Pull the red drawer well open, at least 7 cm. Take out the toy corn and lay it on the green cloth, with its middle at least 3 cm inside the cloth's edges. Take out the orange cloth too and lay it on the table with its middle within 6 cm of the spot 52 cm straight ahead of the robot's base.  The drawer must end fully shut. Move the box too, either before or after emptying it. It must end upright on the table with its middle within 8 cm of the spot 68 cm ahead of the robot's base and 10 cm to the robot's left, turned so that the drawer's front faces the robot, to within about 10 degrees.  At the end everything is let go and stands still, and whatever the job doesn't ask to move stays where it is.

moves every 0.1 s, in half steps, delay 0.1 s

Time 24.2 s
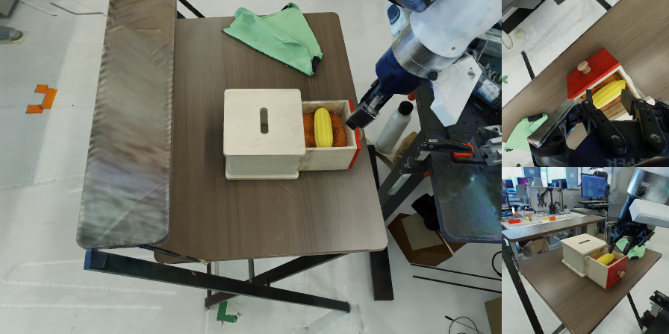C563 R547654355471596501442484420048e626525337

R429496470498496523500e493486526
R422492472500494524500e494484530
R417484478501496525500e493480534
R416480485501498525500e494480536
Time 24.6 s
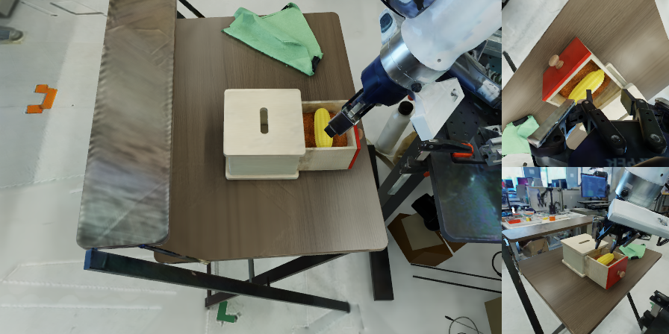C563 R536653350460592500437472427048e626525338

R419476496505502524500e494478538
R424476506508504521500e497476538
R431476515509508517500e499476540
R440476524510512512500e500474541
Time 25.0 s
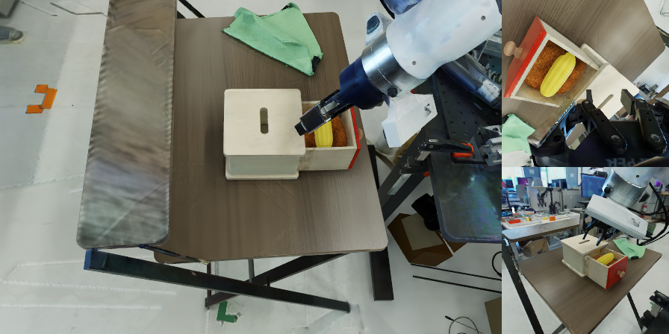C563 R523649349448585502433461437048e626523341

R450478533512514508500e500474541
R462480541511516502500e503474541
R472484545511516497500e504472542
R483490547510518490500e506474541
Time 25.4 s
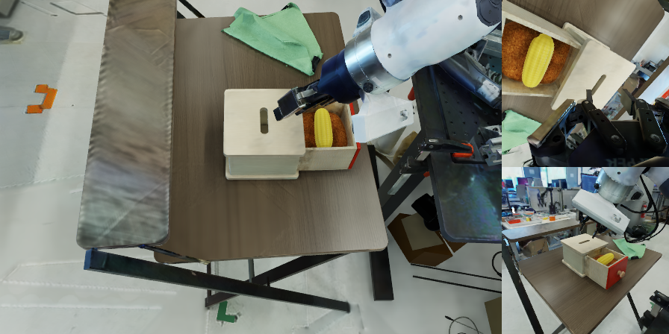C563 R514646354444582512426456450048e626521345

R505500545508516483500e507474539
R523506540505516477500e509474538
R535512535502512474500e510474536
R546514529499510472500e510474536
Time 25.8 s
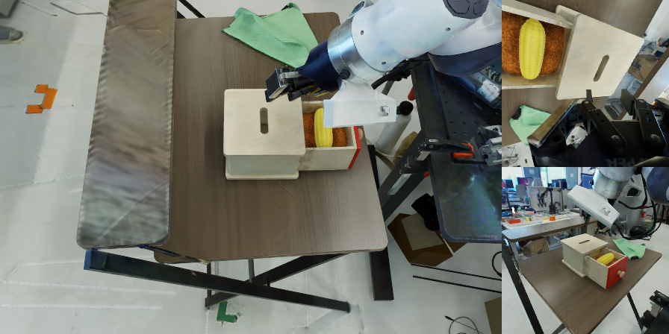C563 R512645362450584521415458467048e626518348

R555518521494508468500e510474536
R561520510490506466500e511476535
R566522499487502467500e511476535
R567522489485498467500e511478532
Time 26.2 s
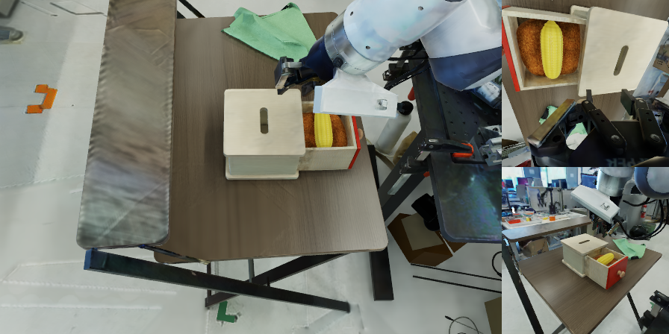C563 R519648366464590523407467485048e628516351

R570520480482494467500e513480531
R567518475480492468500e511482529
R562514468479490473500e511482526
R558512464479488475500e509484525
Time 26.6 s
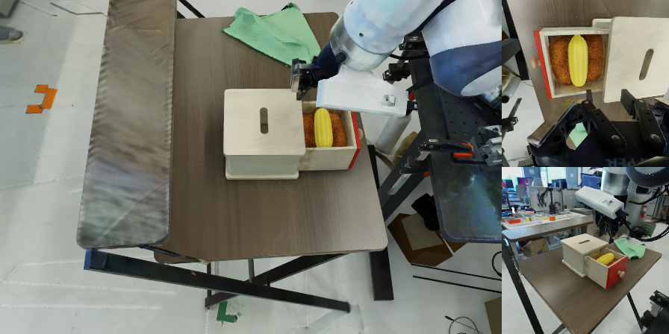C563 R529652365479596516402479497048e629514354

R552508464479486478500e508486524
R547506464481482482500e508488521
R537502469484482485500e506488520
R529500472487480488500e505490518
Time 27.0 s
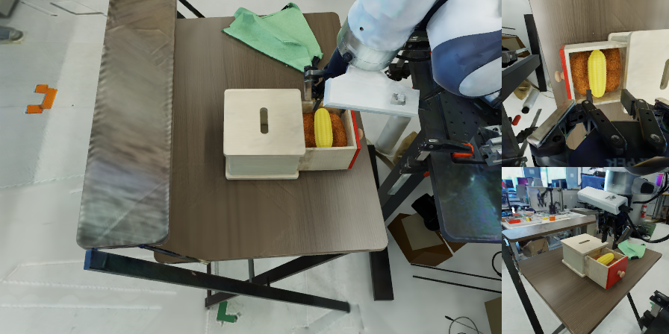C563 R536654360488599507401488504048e630512356

R519500479490478490500e502494515
R511498485493478493500e502496513
R505498491496476496500
R504498493497476497500
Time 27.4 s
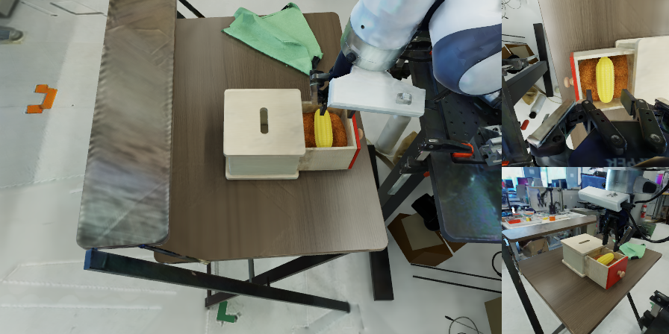C563 R539654358491600503401491506048e631511357

R501498493497476497500
R501498493497476497500
R501498496499478499500
R500496497499482499500
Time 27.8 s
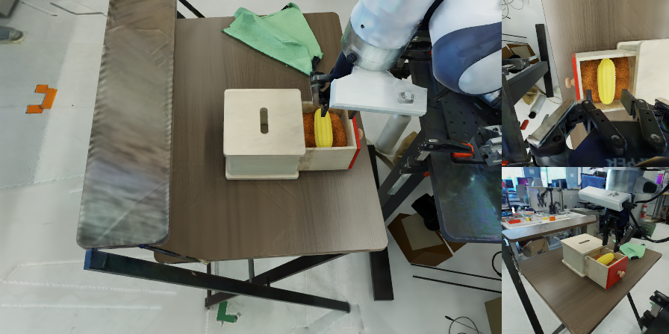C563 R540654357492600501400492503048e631511357

R500498497500484500500
R500500497500488500500
R499502499500492500500
hold
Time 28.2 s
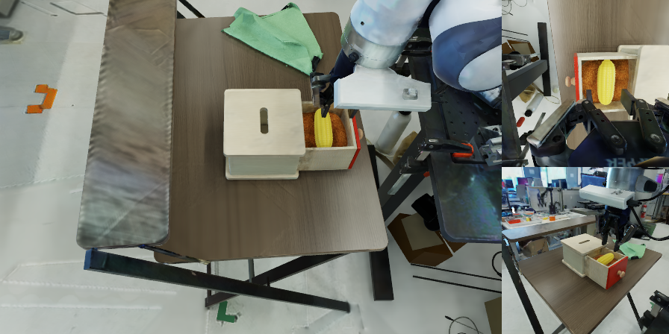C563 R540653357492600500400492497048e631511358

hold
hold
hold
hold
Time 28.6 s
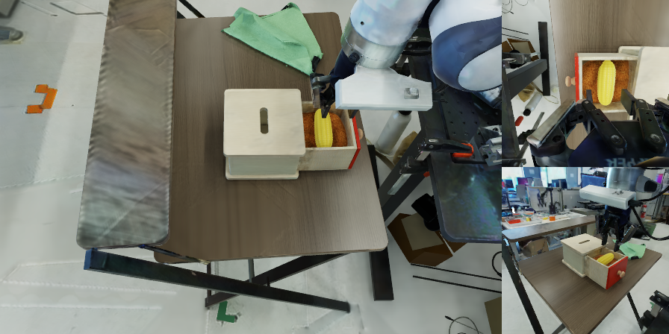C563 R540653357492600500400492495048e631511358

R490526505500502511500
R482546508501502520500
R482548511501502520500
R485560510503500514500
R485558510505500510500
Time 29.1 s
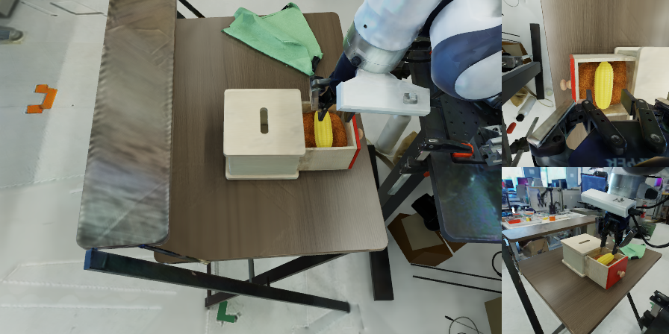C563 R538657357486599498401486497048e629512358

R480554506503500508500
R480546506503500506500
R478540504503500506500
R478536504
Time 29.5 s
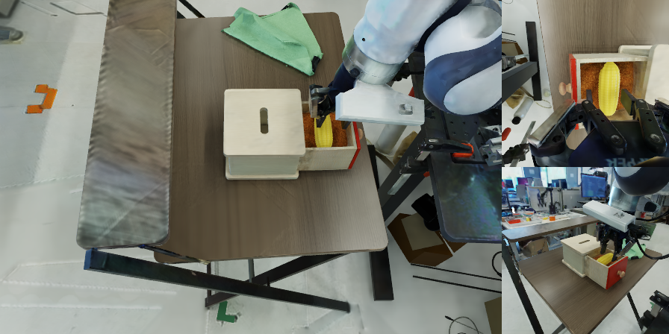C563 R538664358485599499401485497048e625516357

R476532502503500506500
R479532502
R479530502
R480530504
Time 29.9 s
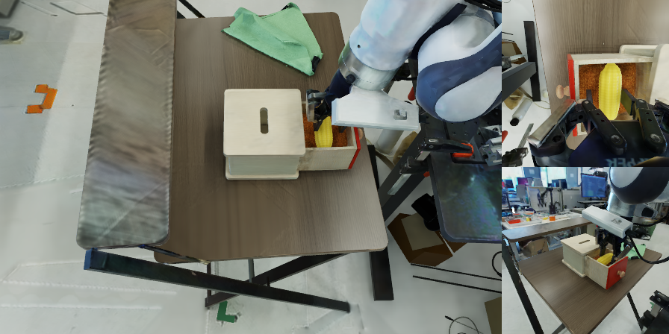C563 R538667358484599499401484497048e622518357

R480528504
R482522502
R483518503
R485514502
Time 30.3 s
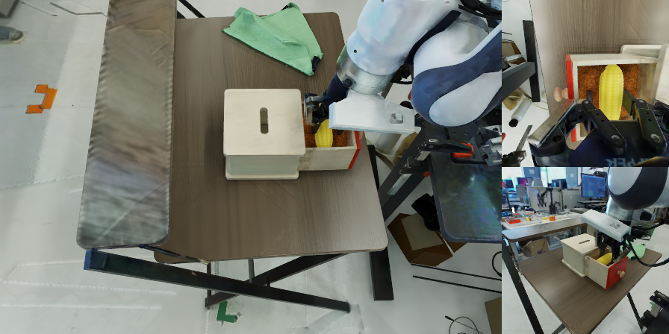C563 R537669358484599499401484497048e621520357

R485512502
R486510503
R486510503
R489510503
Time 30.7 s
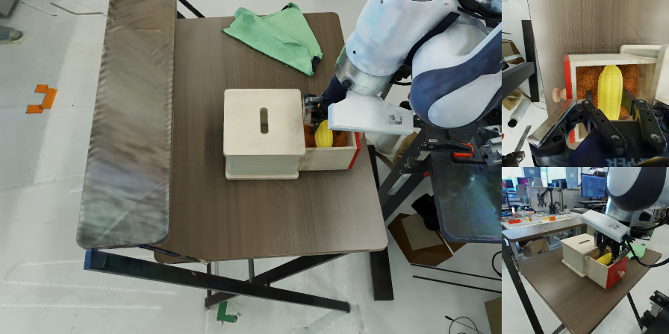C563 R536670358484599499401484497048e620520356

R493508502
R494506500
hold
hold
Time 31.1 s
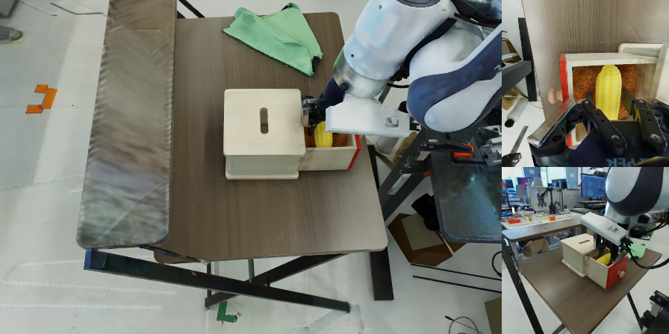C563 R535671358482598500402482496048e619522356

hold
hold
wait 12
R503498500500500500460
R503498500500500500460
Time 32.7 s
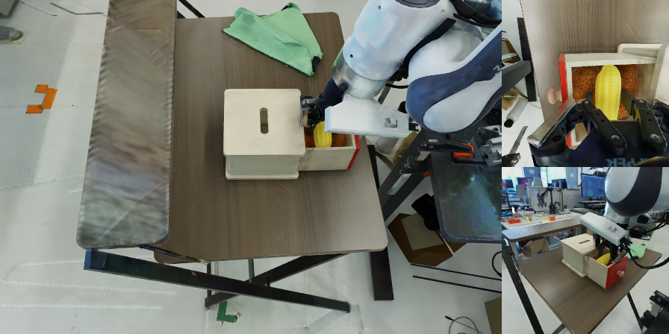C563 R535671358482598500402482496046e619522356

R503498500500500500460
R503498500500500500465
R503498500500500500473
R503498500500500500473
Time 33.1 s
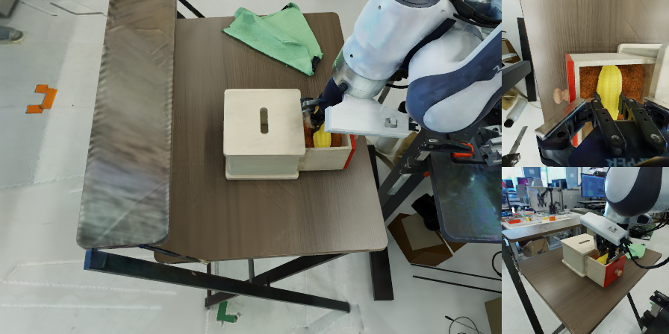C563 R535671358482598500402482496027e619522356

R503498500500500500473
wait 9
R506468500
R511438500
R518402501
R526378502
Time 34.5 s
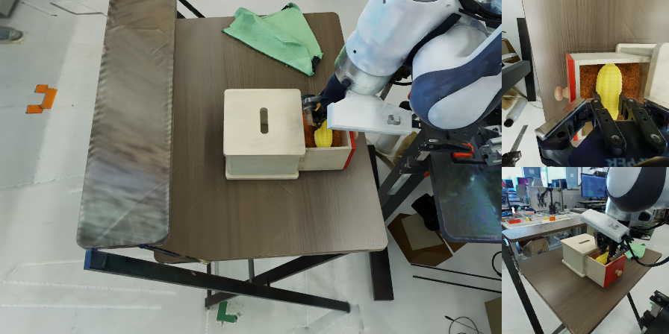C563 R535667358481598500402481496027e622519356

R531364504
R536362509500500494490
R528404537501490493490
R518448566502480491490
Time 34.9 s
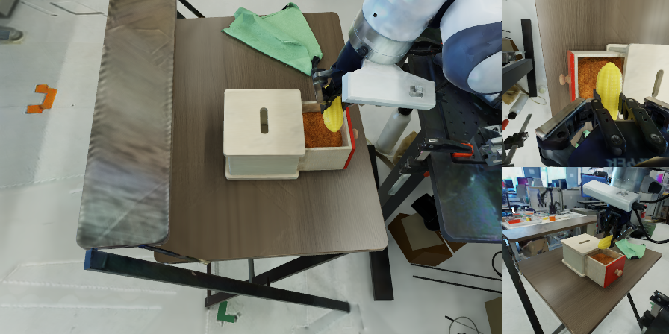C563 R537649358481598499402481494027e633509359

R508486592505472491490
R496510608507468490490
R487520611507466490490
R480524604505466491490
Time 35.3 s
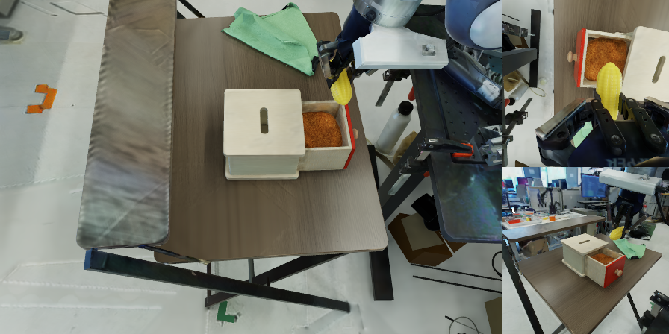C563 R540645370484599498403484482027e637506365

R474522572504474493490
R469526569504474493490
R466530572504472493490
R464534584505468491490
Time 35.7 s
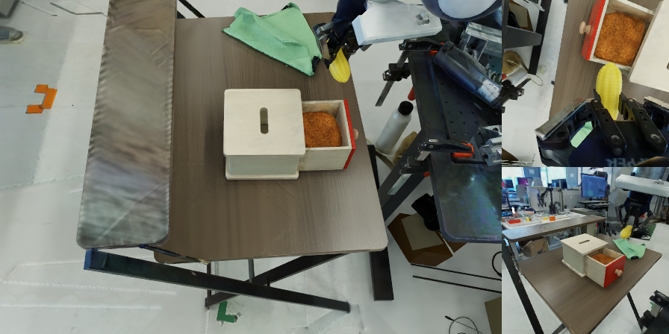C563 R539647382487599498406487468027e634507369

R466530572504476493490
R465532576504476493490
R463536578504474493490
R464542586502470491490
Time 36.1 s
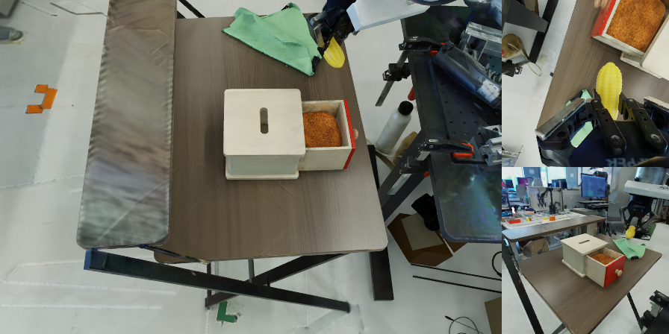C563 R537650393490599498411490455027e629509372

R467536571502476491490
R465544574502478491490
R462548574504478493490
R459556582504474493490
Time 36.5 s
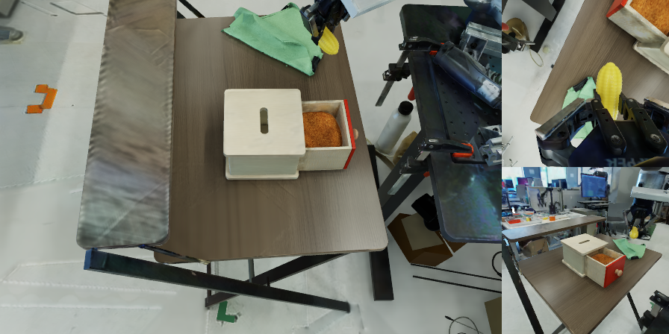C563 R536653404493600498418493444027e624513375

R464550568503480494490
R463554572501480493490
R462558574501480493490
R458564581501478493490
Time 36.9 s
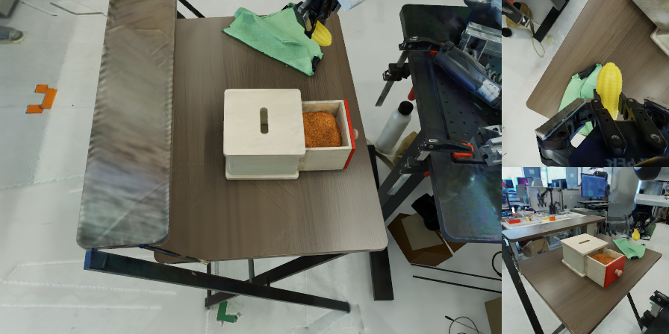C563 R533658413495600499424496435027e619518379

R463556567501484493490
R464560568501482493490
R464564568501482493490
R465564571501480493490
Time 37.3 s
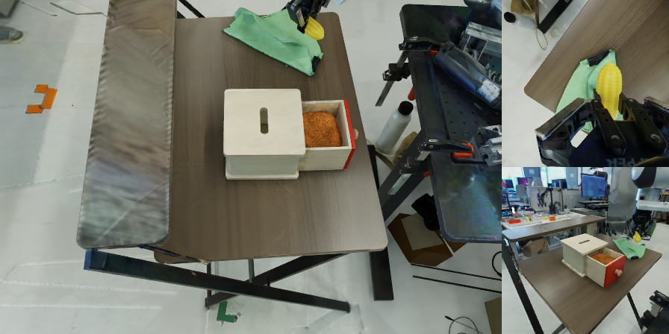C563 R530664423497600499430498428027e613524383

R470556559503486494490
R474558546501488496490
R477560533501492496490
R480558525501492496490
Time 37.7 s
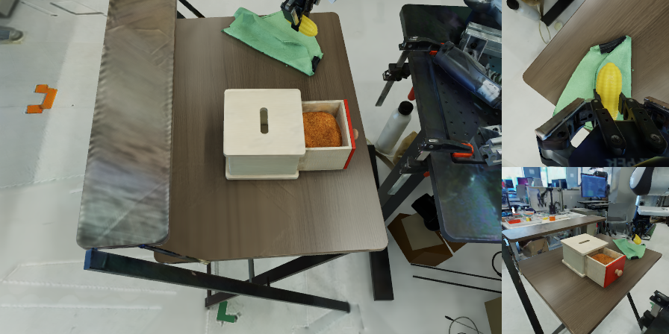C563 R528670430498600500435499424027e609530387

R482552522501494496490
R485548519
R485544516
R486540515
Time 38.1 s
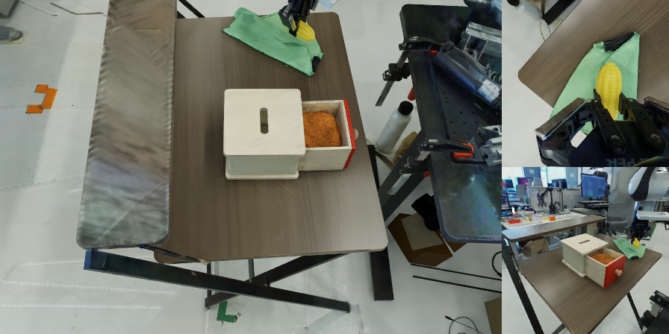C563 R527675431499600500437499422027e606533388

R486540515
R486540515
R486540515
R486536515
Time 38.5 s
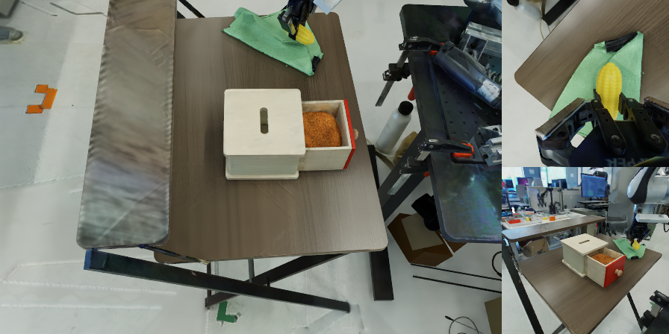C563 R527678431500600499437500422027e605536389

R486532515
R485526516
R485522516
R486520515
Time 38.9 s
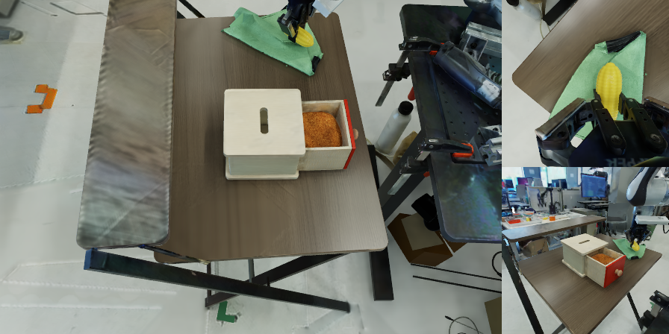C563 R527679431501600499437500422027e604537389

R486520515
R491520513
R493516510
R495510506
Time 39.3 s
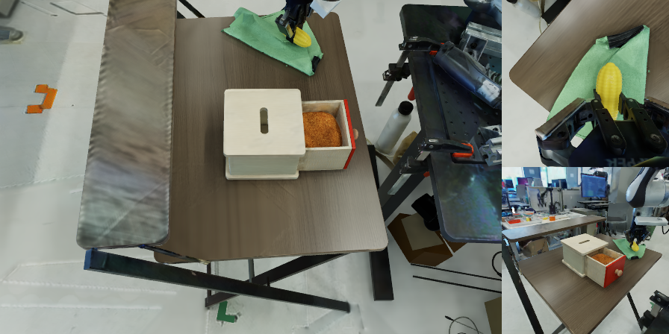C563 R526681432500600500437500422027e604539390

hold
hold
R501494499
R504494498
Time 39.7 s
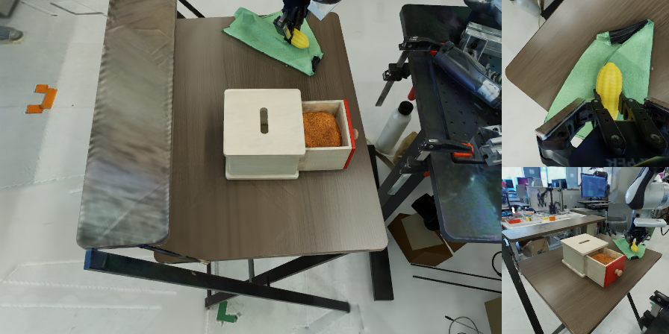C563 R525683433500600500437500422027e603541390

R506496500
R506496500
R506496500
R507496498
R507496498
R507496498
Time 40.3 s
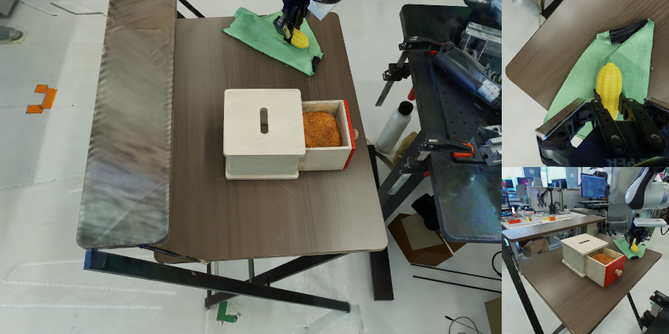C563 R525683433500600500438500422027e603540390

R507496498
R507496498
R504496498
R504494498
R501496499
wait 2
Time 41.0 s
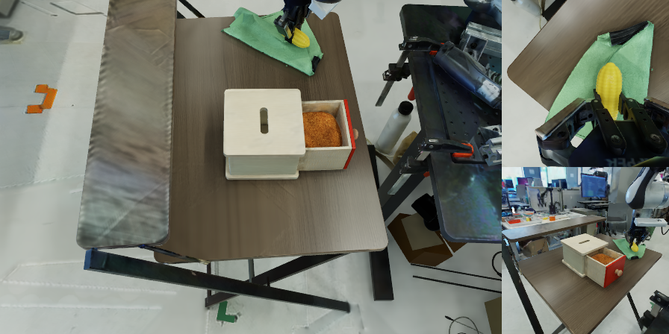C563 R526682433500600500438500422027e603540390

hold
hold
R500500500500502500519
R500500500500500500519
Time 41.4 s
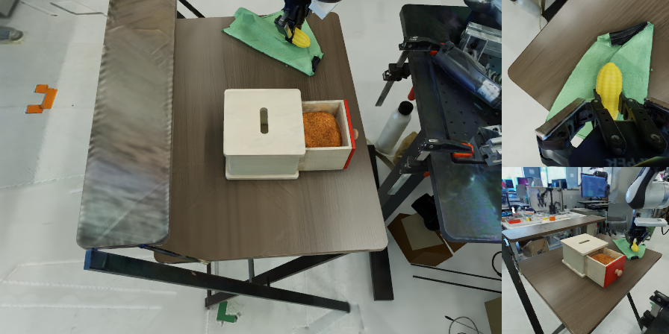C563 R526682433500600500438500422027e603540390

R500500500500500500519
R500498500500500500512
R500466500
R500436500
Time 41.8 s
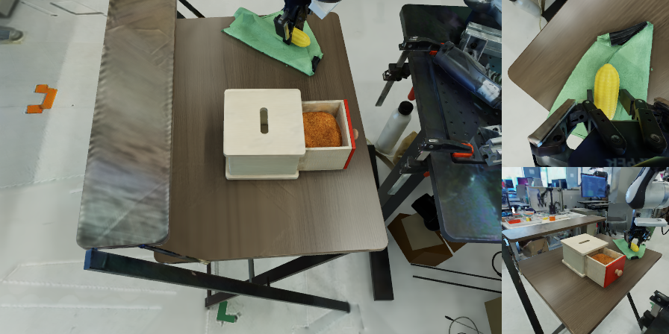C563 R526682433500600500437500422046e604539390

R507404474500494500500
R519384450500488500500
R531396425500482500500
R539416411500478500500
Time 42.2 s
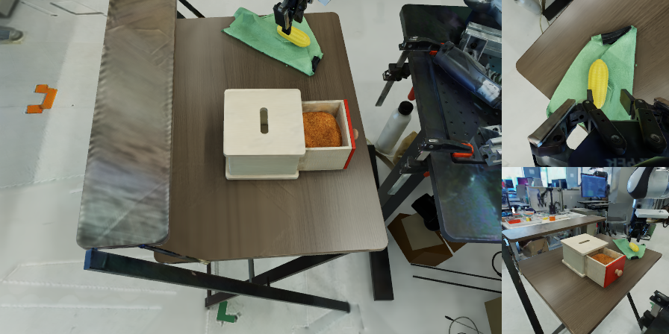C563 R524670430498600500440499420046e608532389

R545438408500476500500
R537464436501482499500
R533470441501482501500
R527470441503480503500
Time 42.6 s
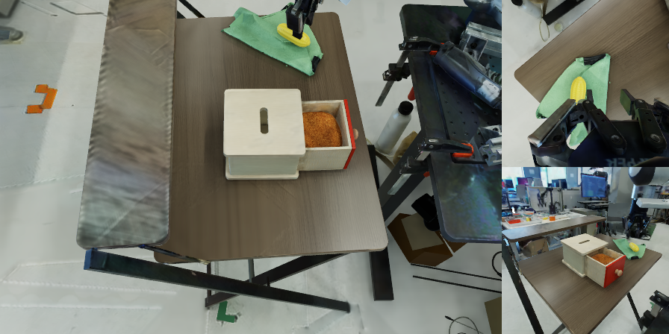C563 R529661416499600499448499415046e615522383

R526464431503476506500
R519470447503480506500
R516472439503478506500
R516476433503476506500
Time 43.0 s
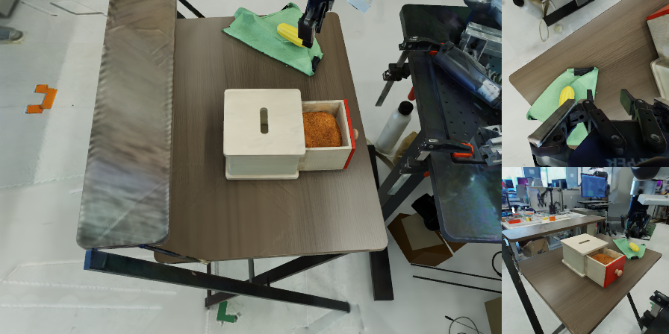C563 R532657407499600500456499410046e619517380

R515478422502474507500
R510484439502480507500
R510490436502478507500
R509494432502476507500
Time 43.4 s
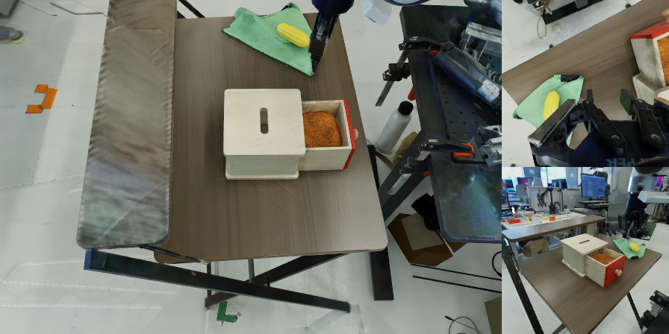C563 R535655396497600501465500406046e623513376

R508496420502472507500
R503496438500478506500
R503496435500478506500
R503496432502476507500
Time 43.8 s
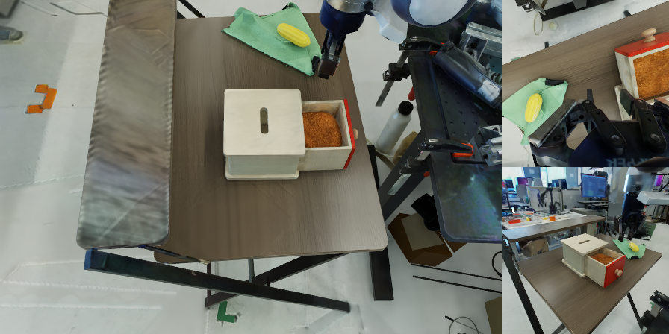C563 R537655384496600500475499403046e626511374

R504498422502472507500
R502498439502478507500
R502498439500480506500
R499498448500482506500
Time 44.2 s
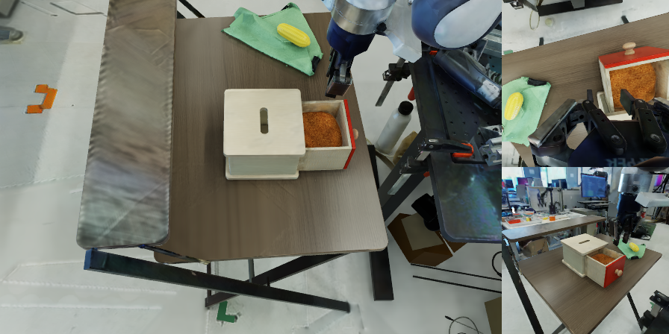C563 R539655373495600500485500401046e627511371

R498496449500482506500
R498496452500482506500
R497498459500484506500
R495498473502488504500
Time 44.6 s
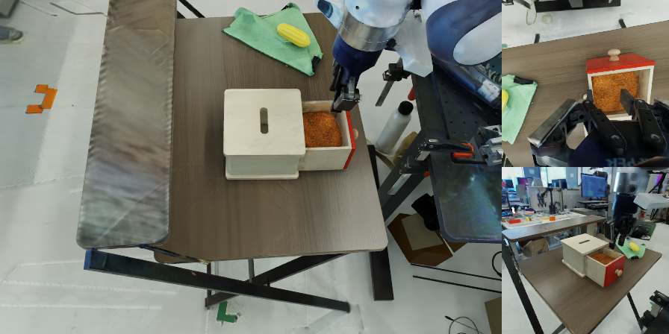C563 R540655366494600500491500400046e628510369

R492498479502490504500
R491496483502490504500
R491496483500492506500
R491498483500492506500
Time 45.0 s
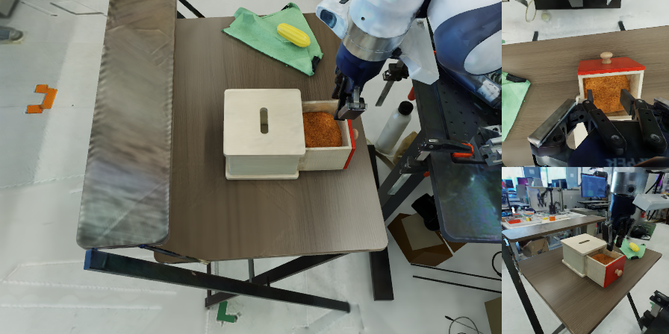C563 R541655361494600500497500400046e629510368

R492498482500492506500
R492498482499492504500
R491498486499494504500
R490496493500496503500
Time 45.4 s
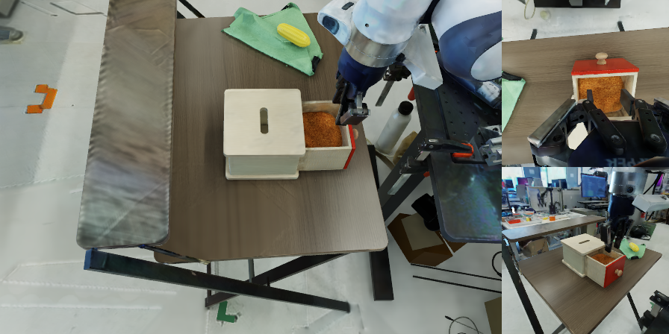C563 R541655359493600500499500400046e629510367

R489496498
R489496500
R489496500
R489496500
R489498500
R490498502
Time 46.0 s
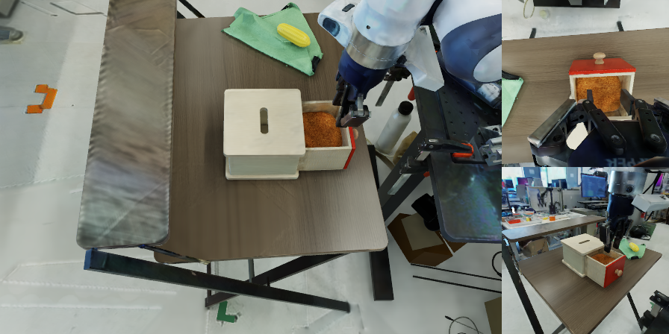C563 R541655358492600500500500400046e629510367

R492500503
R493500505
R494500503
R497502500
